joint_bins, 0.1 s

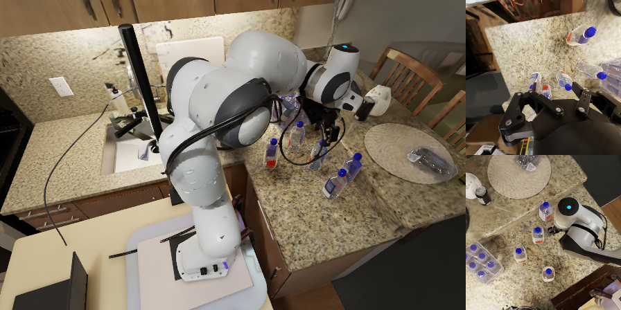R joints -1 -7 24 -127 -2 122 34, 480 193 186, 5 -6 -100, 15 99 -6, 87. Camera -39 -301 827, 20 62 -76, 95 -31 0

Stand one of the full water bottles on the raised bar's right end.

114 140 145 131 115 143 130 255
